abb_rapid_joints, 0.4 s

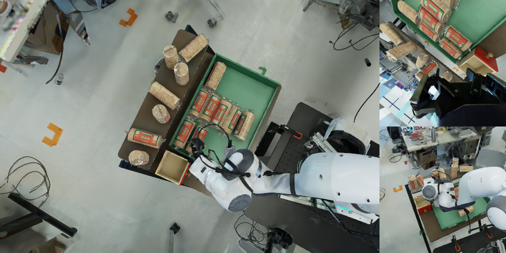R joints 7 25 14 -113 -75 152 42, 673 208 209, 59 -18 -79, -47 72 -52, 84. Camera 655 237 1225, 6 -11 -99, -85 -52 0
MoveAbsJ [6.7,24.7,13.6,-113.1,-74.9,152.5,42.4], vmax, fine, tool0;
g_MoveTo 83.8;

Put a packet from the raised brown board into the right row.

MoveAbsJ [12.4,33.2,9.8,-98.3,-90.8,160.4,83.3], vmax, fine, tool0;
g_MoveTo 84.3;
